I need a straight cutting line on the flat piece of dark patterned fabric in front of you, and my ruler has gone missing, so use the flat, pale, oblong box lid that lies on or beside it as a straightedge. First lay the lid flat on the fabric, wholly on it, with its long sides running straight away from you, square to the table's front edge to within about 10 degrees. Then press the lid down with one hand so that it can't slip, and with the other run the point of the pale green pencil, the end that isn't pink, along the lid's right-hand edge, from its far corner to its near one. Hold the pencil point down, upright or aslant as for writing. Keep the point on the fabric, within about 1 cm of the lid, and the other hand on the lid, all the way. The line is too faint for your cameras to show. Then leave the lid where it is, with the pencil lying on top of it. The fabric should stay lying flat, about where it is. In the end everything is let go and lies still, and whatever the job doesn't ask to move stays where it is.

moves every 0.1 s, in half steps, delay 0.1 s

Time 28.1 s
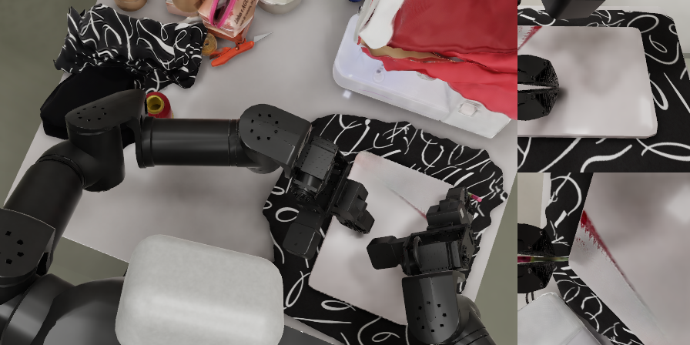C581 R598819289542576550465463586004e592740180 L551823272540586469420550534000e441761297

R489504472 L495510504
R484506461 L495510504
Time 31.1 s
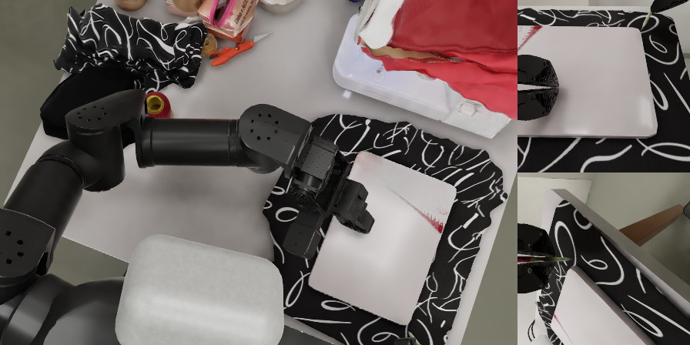C581 R571816224542576550465463586004e590720154 L551823272540586469420550534000e441761297

R503476496 L495510504
R503492496 L495510504
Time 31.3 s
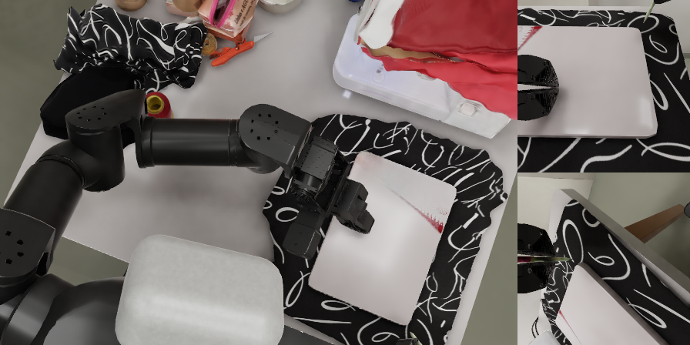C581 R571813223542576550464463586004e590717154 L551823272540586469420550534000e441761297

R502500495 L495510504
R501502497 L495510504
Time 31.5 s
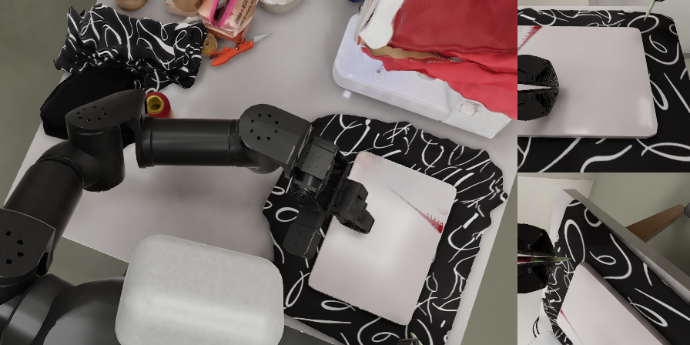C581 R571813223542576550465463586004e590716154 L551823272540586469420550534000e441761297

R500500500 L495510504
L495510504
L495510504
